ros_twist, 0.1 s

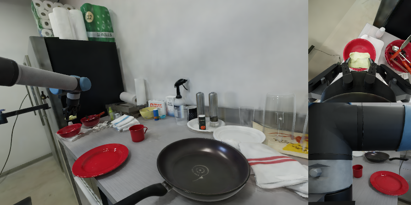R 480 585 156, -22 38 -90, 87 50 0, 53. Camera 272 -533 392, 66 71 -22, 70 -70 -14

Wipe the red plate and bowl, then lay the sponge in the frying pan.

twist: {linear: {x: 0.000, y: 0.000, z: 0.000}, angular: {x: 0.00, y: 0.00, z: 0.00}}
gripper: {position: 0.013}
